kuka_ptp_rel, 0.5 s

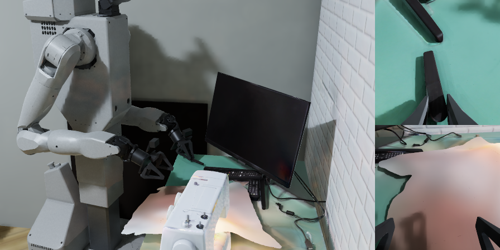R joints 30 -4 -3 125 -4 -26 0, 449 -253 119, 93 -2 -37, -1 -100 2, 89. L joints -27 7 -7 -117 -16 31 27, 422 111 23, 70 -40 -59, -54 -84 -6, 20. Camera 1042 -1661 871, -32 88 -34, 94 34 0

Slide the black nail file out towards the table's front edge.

L: PTP_REL {A1 1.70, A2 -1.79, A3 -4.04, A4 1.78, A5 -1.91, A6 0.12, A7 -1.52}
L: GRIP(8.4)
